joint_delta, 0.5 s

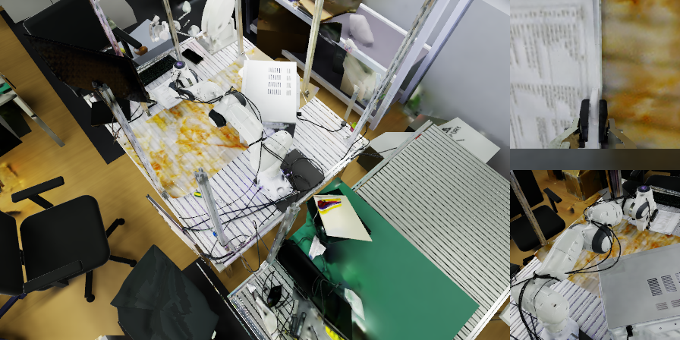R joints 6 71 -8 -49 11 128 127, 826 32 22, 17 2 -99, -98 -10 -17, 8. Camera -579 590 1745, 35 -29 -89, -64 -77 0

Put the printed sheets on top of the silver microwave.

R503441497466498473499492
